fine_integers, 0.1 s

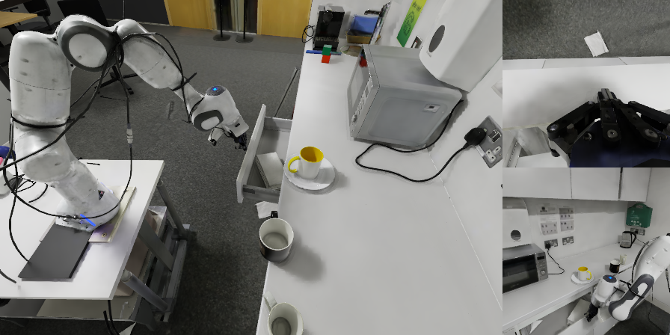R 568 316 -83, 30 13 -95, 16 97 18, 1. Camera 601 -458 629, -1 68 -74, 100 1 0
56826,31620,-8268,2618,28329,2220,95

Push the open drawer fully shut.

62549,31381,-9010,2364,27436,2400,82
